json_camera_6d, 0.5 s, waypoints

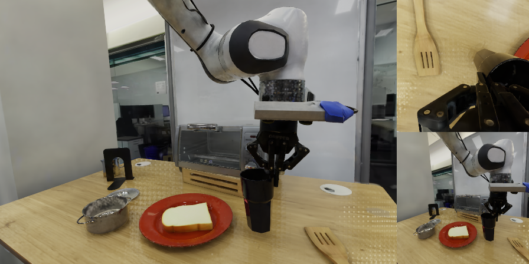R 169 108 444, -1 99 17, -98 -5 20, 5. Camera 326, -6 -99 -14
{"arm": {"position": [0.169, 0.108, 0.444], "rotation": [-0.200, 0.161, -0.966, -0.980, -0.048, 0.195], "gripper": 0.005}}

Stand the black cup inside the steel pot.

{"arm": {"position": [0.072, 0.086, 0.453], "rotation": [-0.363, 0.153, -0.919, -0.931, -0.081, 0.355], "gripper": 0.000}}
